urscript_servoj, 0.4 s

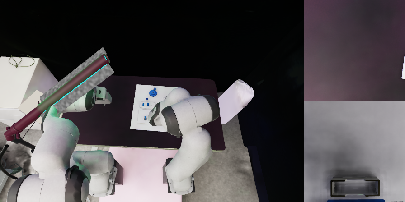R joints 35 8 -19 -164 21 172 137, 338 -185 57, 0 0 -100, -99 10 0, 48. L joints 1 -38 0 -159 -1 121 46, 331 256 299, 0 -2 -100, 1 -100 2, 78. Camera -139 -40 1236, 46 -3 -89, -3 -100 2
servoj([0.6120, 0.1483, -0.3239, -2.8628, 0.3648, 2.9993, 2.3863]) # right
rq_move(99) # right
servoj([0.0157, -0.6559, 0.0070, -2.7671, -0.0101, 2.1062, 0.8038]) # left
rq_move(0) # left

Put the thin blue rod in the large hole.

servoj([0.5451, 0.1842, -0.2576, -2.8537, 0.4378, 3.0274, 2.3132]) # right
rq_move(240) # right
